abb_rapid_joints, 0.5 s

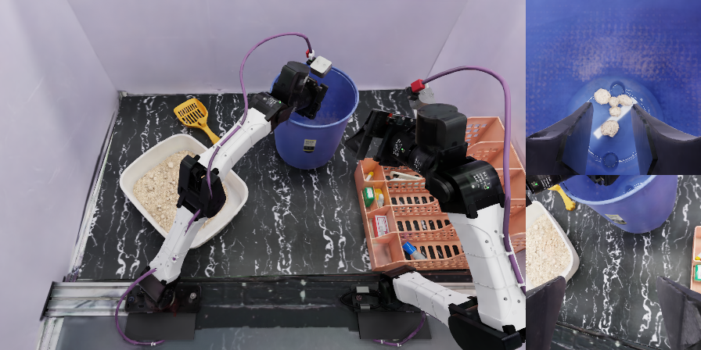R joints 19 60 88 -57 -2 25, 250 -194 375, 82 31 -48, 13 -92 -38, 86. L joints -39 139 141 -30 2 1, 507 -115 224, 66 -59 -46, -66 -75 1, 35. Camera -182 27 972, 51 1 -86, 0 -100 -1
T_ROB_R: MoveAbsJ [18.8,59.9,87.9,-56.7,-2.1,25.5], vmax, fine, tool0;
T_ROB_R: g_MoveTo 86.2;
T_ROB_L: MoveAbsJ [-39.2,138.6,141.5,-30.5,1.7,0.7], vmax, fine, tool0;
T_ROB_L: g_MoveTo 34.6;

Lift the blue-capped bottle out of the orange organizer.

T_ROB_L: MoveAbsJ [-39.6,138.4,142.2,-27.9,0.6,0.2], vmax, fine, tool0;
T_ROB_L: g_MoveTo 35.3;
